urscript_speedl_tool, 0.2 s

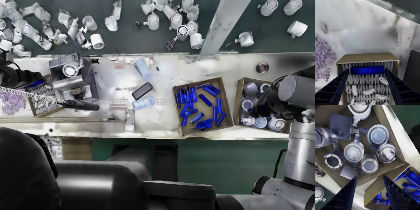R 332 741 74, 3 100 -2, -63 0 -78, 59. L -602 789 182, -6 99 16, 94 0 35, 79. Camera 855, -6 99 10, 100 6 0

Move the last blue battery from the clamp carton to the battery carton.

speedl(in_tool([0.000, 0.000, 0.000, 0.00, 0.00, 0.00]), a=5) # right
rq_move(110) # right
speedl(in_tool([0.002, 0.001, 0.002, 0.00, 0.00, 0.00]), a=5) # left
rq_move(163) # left
